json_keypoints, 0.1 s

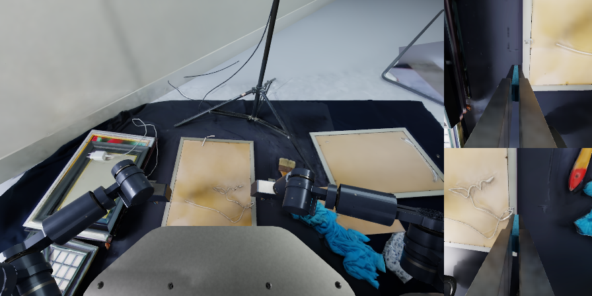R 493 -174 105, 21 16 -96, -6 -98 -18, 0. L 477 255 106, 12 -1 -99, -8 -100 0, 0. Base. Camera 152 -1 904, 59 -1 -81, 0 -100 1
{"right": {"points": [467.8, -193.2, 220.8, 493.7, -164.1, 106.9, 492.6, -183.7, 103.3]}, "left": {"points": [463.2, 256.1, 225.3, 476.2, 244.9, 106.2, 477.8, 264.8, 106.1]}, "base": [0.0, 0.0, 0.000]}

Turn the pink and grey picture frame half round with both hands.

{"right": {"points": [465.8, -192.8, 214.7, 490.2, -163.7, 100.4, 489.0, -183.4, 96.9]}, "left": {"points": [464.9, 255.8, 219.0, 478.8, 244.5, 99.9, 480.3, 264.5, 99.9]}, "base": [-0.1, 0.0, 0.000]}
